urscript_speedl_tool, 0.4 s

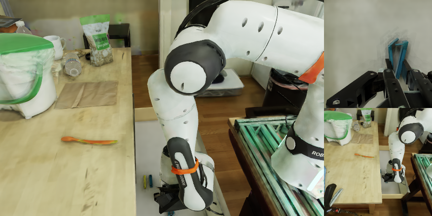R 34 864 485, -1 100 2, -99 -1 -13, 19. Camera 459, 0 60 80, 100 0 0

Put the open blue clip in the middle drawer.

speedl(in_tool([0.000, 0.000, 0.001, 0.00, 0.01, 0.00]), a=5)
rq_move(158)
